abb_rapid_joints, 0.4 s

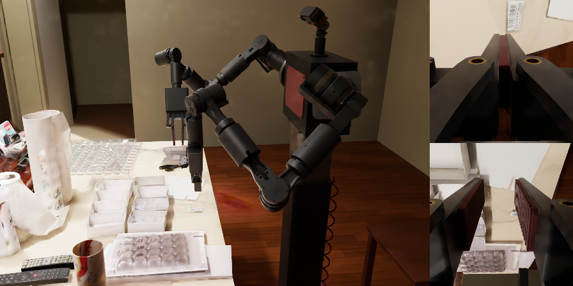R joints -41 82 94 -91 48 117 138, 470 -45 191, 0 41 -91, -100 1 0, 26. L joints 49 65 -83 -102 -71 107 -53, 412 275 142, -5 -43 -90, -10 -90 43, 0. Camera 480 1493 745, -10 -93 -34, -99 10 0
T_ROB_R: MoveAbsJ [-40.8,81.9,94.4,-90.9,48.1,117.4,137.5], vmax, fine, tool0;
T_ROB_R: g_MoveTo 26.3;
T_ROB_L: MoveAbsJ [48.8,65.0,-83.5,-101.7,-70.5,107.1,-52.8], vmax, fine, tool0;
T_ROB_L: g_MoveTo 0.0;

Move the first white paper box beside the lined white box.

T_ROB_R: MoveAbsJ [-41.0,82.5,95.6,-91.7,47.4,118.2,137.2], vmax, fine, tool0;
T_ROB_R: g_MoveTo 28.0;
